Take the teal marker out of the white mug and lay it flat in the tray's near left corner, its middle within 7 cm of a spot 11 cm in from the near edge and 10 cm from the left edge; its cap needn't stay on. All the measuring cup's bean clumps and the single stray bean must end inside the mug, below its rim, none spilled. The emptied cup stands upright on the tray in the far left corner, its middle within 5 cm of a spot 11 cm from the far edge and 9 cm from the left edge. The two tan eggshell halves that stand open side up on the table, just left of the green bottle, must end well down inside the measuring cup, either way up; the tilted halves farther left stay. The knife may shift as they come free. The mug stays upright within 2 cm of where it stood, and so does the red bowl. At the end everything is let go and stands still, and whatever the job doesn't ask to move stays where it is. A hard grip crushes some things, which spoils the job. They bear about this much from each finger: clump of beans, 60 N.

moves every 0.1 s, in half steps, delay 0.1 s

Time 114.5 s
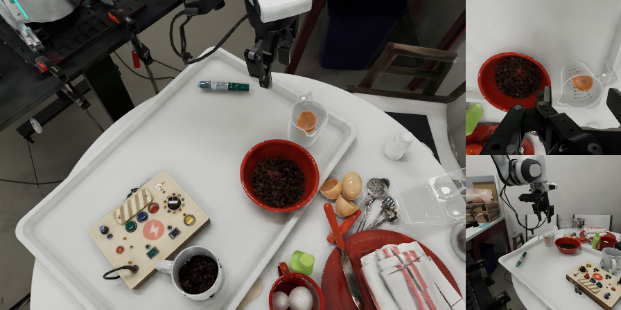C562 R514616355514599493554498584061e425479402

hold
hold
hold
hold
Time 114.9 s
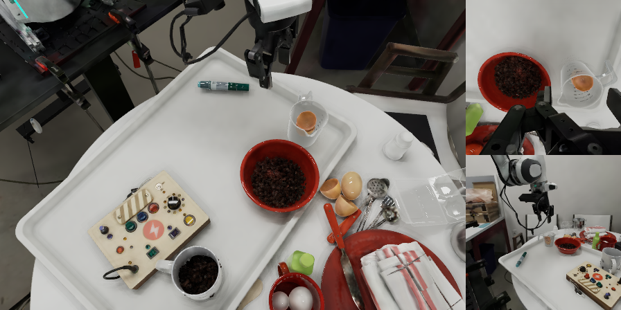C562 R514616355514599493554498584061e425479402

hold
hold
hold
hold
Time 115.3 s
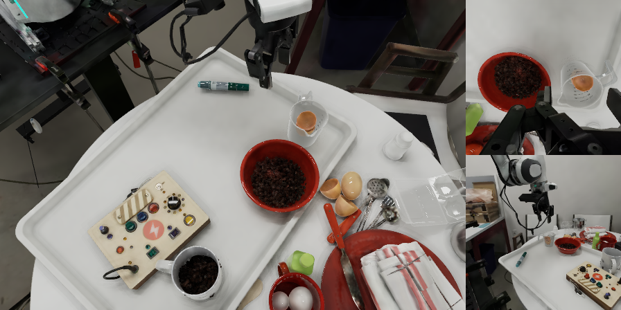C562 R514616355514599493554498584061e425479402

hold
hold
hold
hold
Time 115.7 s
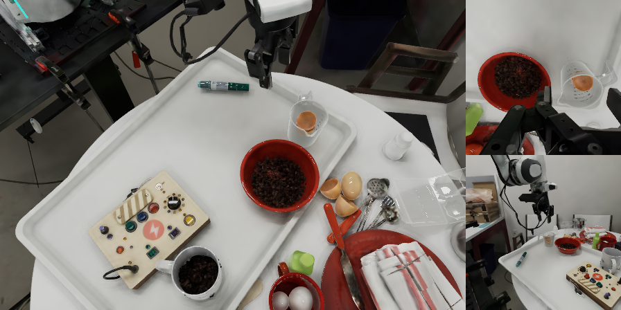C562 R514616355514599493554498584061e425479402

done
